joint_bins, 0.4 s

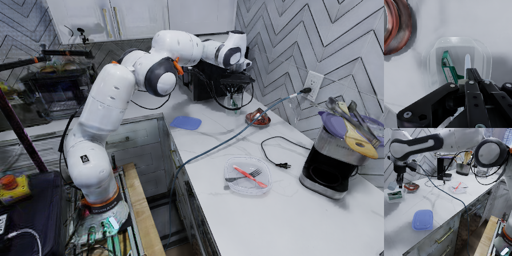R joints 6 33 13 -71 -2 115 -33, 733 223 120, 12 12 -99, -76 65 -1, 3. Camera 109 -551 589, 35 74 -57, 90 -44 -2

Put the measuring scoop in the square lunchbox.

128 128 128 126 127 130 129 0
